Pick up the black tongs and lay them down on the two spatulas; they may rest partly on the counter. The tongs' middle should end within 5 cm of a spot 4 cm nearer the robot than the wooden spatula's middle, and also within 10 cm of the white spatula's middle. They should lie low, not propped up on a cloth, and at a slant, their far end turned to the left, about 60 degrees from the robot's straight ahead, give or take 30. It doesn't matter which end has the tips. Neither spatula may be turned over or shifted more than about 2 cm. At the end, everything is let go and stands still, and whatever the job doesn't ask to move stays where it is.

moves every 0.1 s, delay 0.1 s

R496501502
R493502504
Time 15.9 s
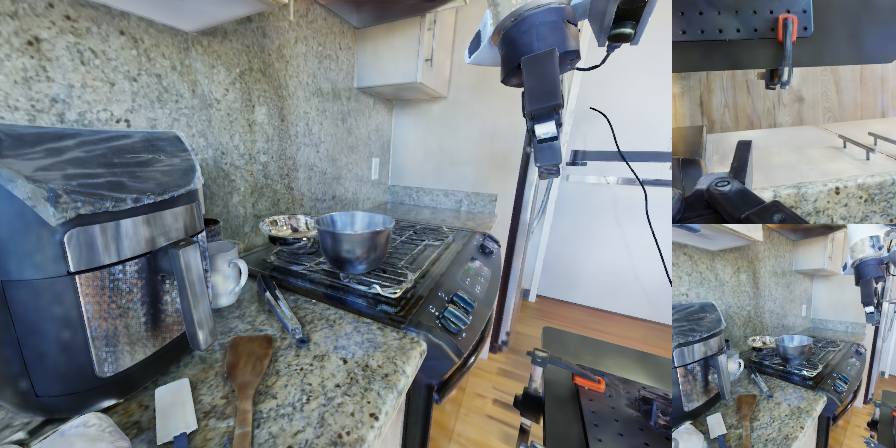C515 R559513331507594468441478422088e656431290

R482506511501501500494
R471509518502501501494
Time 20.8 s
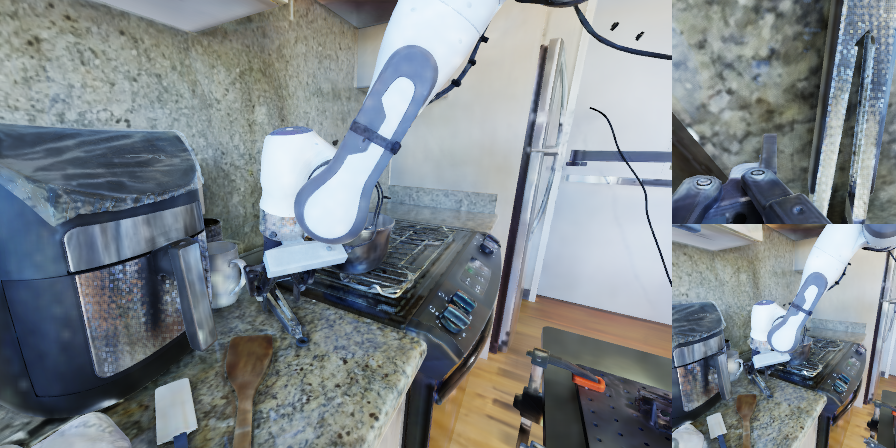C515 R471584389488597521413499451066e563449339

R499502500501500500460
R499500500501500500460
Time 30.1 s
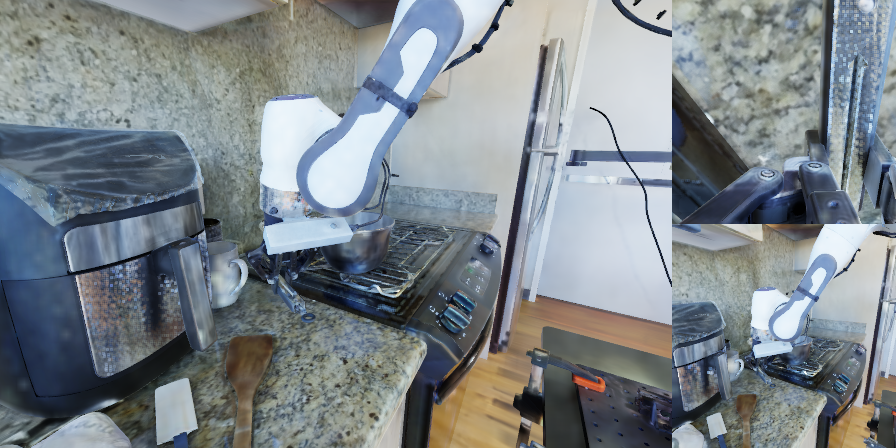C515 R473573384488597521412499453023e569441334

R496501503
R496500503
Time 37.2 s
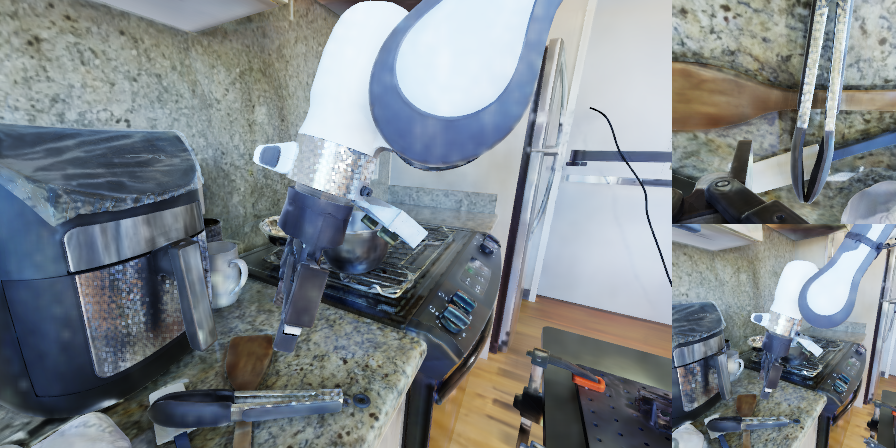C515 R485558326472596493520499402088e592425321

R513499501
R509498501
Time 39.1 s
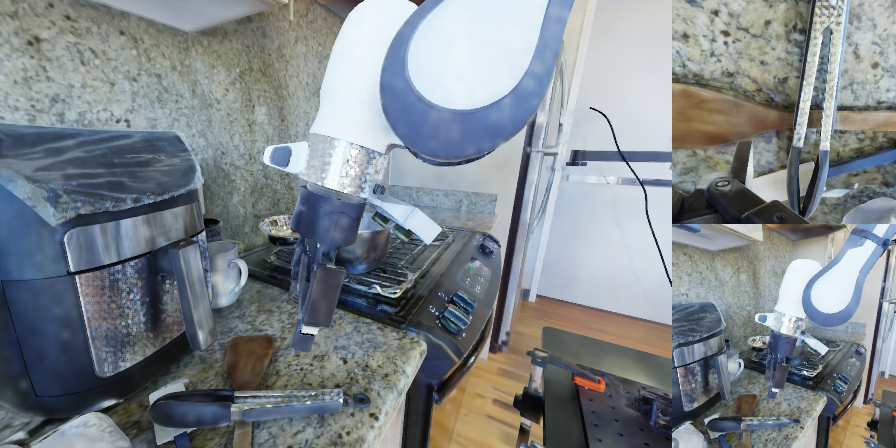C515 R489558326474596494521499402088e594423319

R497499500
R498499501
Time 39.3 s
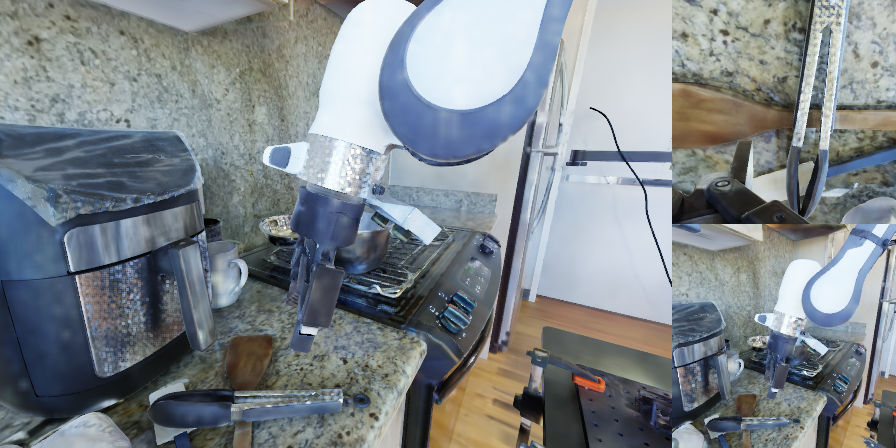C515 R489558326474596494521499402088e594424319

hold
hold
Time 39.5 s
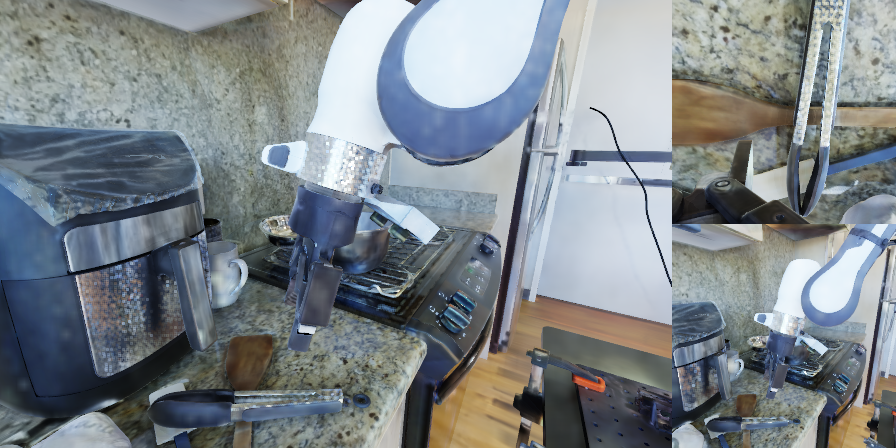C515 R488558326474596493521499402088e594424319

done
